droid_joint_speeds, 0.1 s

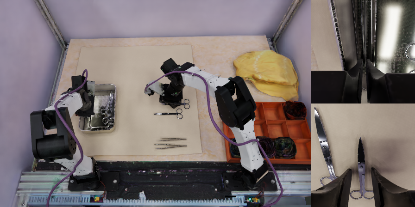R joints 37 128 99 -50 -15 -52, 354 -18 19, -2 33 -94, 100 1 -2, 33. L joints 8 90 47 -25 -7 10, 293 377 22, 33 17 -93, 2 -98 -17, 3. Camera -162 27 960, 48 3 -88, 1 -100 -3

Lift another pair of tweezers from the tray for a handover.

[-0.01, -0.30, 0.12, -0.14, -0.02, 0.11, 0.35, -0.02, -0.67, 0.14, -0.45, 0.02, -0.05, 1.00]
